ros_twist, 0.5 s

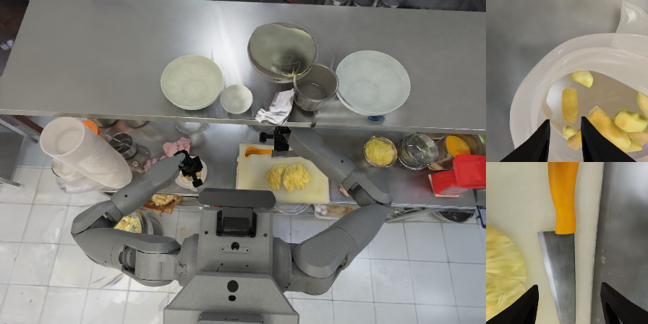R 546 -183 126, 0 2 -100, 100 -1 0, 53. L 420 225 53, 7 -14 -99, -43 89 -16, 26. Camera 24 -9 1409, 32 0 -95, 4 -100 1

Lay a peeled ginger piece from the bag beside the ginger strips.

right_twist: {linear: {x: -0.002, y: -0.028, z: 0.000}, angular: {x: 0.00, y: 0.00, z: 0.00}}
right_gripper: {position: 0.054}
left_twist: {linear: {x: 0.000, y: -0.001, z: -0.004}, angular: {x: 0.00, y: 0.00, z: 0.00}}
left_gripper: {position: 0.027}
